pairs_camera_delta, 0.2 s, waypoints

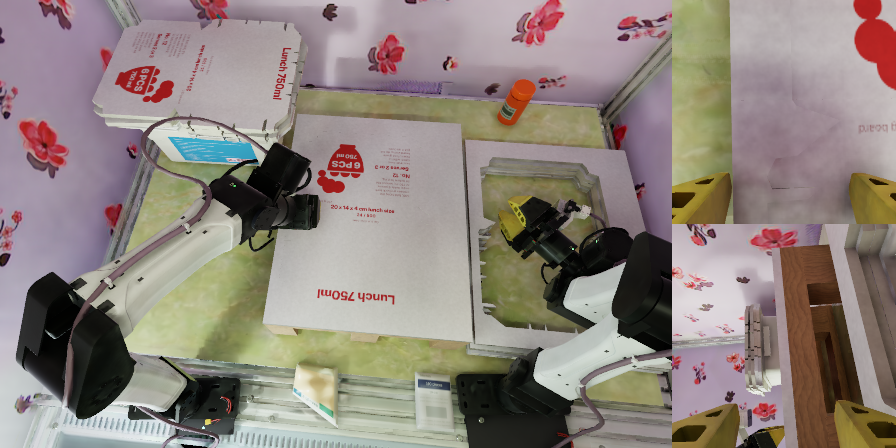R 343 -31 766, -61 -69 39, 3 47 88, 46. L -82 -29 760, 16 -3 99, 99 5 -16, 58. Camera 803, -2 -41 -91

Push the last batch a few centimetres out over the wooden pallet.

R: position x=-1 y=-1 z=+0 rotation rx=+0.0 ry=-0.1 rz=+0.1 grip=-1 | L: position x=+31 y=-4 z=-5 rotation rx=+0.1 ry=+3.8 rz=-1.9 grip=-1
